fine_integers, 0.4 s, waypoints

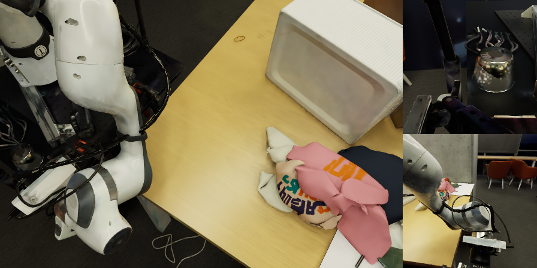R 268 -246 54, -97 -1 -25, -1 100 0, 88. Camera 796 -225 751, -30 41 -86, 81 59 0
26790,-24579,5364,52,-18277,99,8815

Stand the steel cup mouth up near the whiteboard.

17716,-23382,3107,-1303,-18063,-1009,8815
